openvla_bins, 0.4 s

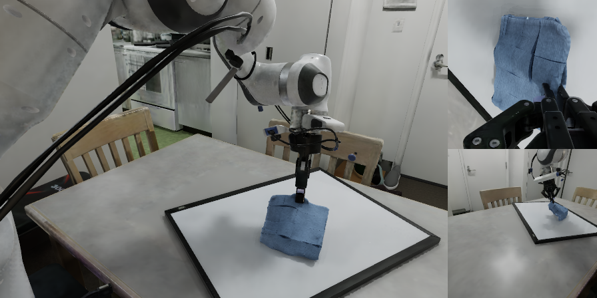R 192 122 771, -9 99 9, 29 -6 96, 9. Camera 537, 0 -91 -41

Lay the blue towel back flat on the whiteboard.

136 139 158 128 128 127 0
